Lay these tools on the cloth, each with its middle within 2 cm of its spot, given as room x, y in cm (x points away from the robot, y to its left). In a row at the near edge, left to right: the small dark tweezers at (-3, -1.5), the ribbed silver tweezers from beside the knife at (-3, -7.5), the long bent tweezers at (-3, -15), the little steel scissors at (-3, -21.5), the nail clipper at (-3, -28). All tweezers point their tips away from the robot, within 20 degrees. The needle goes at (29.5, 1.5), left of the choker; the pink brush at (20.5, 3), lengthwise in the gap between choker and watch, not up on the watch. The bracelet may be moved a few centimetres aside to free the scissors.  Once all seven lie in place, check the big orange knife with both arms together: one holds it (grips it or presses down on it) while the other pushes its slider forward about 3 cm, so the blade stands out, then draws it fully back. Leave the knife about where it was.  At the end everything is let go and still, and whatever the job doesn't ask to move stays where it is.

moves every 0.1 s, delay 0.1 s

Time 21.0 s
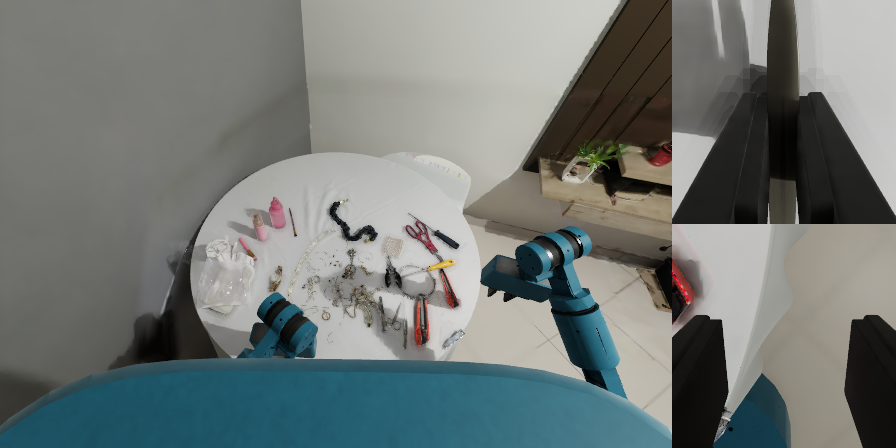C550 R608679339506598517594500465032e614647267 L471706307500600502600500494007e435651245 E500550

L498508500500500501512
L499502500499500500512e494501505
L500500500500500500506e495501504
hold
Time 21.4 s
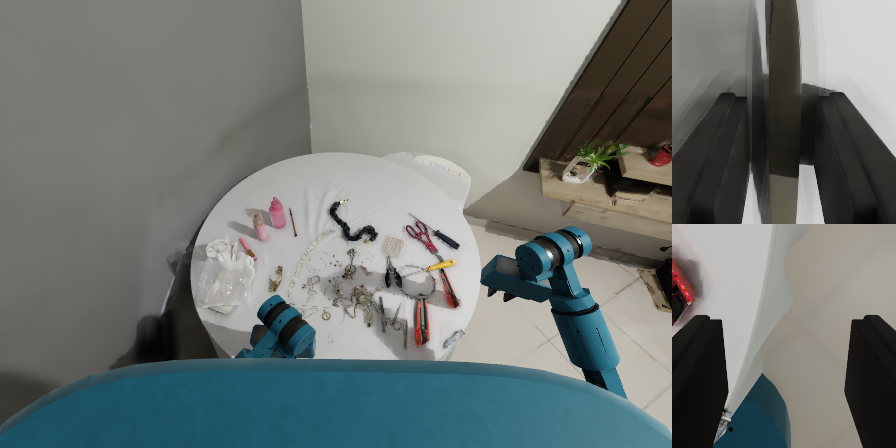C550 R608679339506598517594500465032e614647267 L471708308500600502600500495018e432652247 E500550

hold
hold
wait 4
R490502498499499500487 L500489500
R479505495498499500487 L499479500
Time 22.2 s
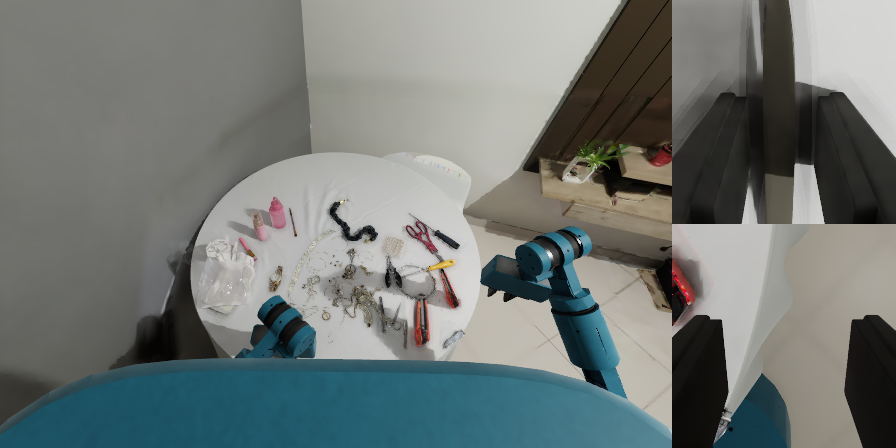C550 R608679338506598517594500465029e613648267 L471708308500600502600500495018e431652248 E500550

R459510489497497501495 L487470512501500499512e484502523
R445514485495496502500 L473464523503500499512e472502534
R439515484495496502500 L460471534505501501500
R438515484495495502500 L456479538505500500500
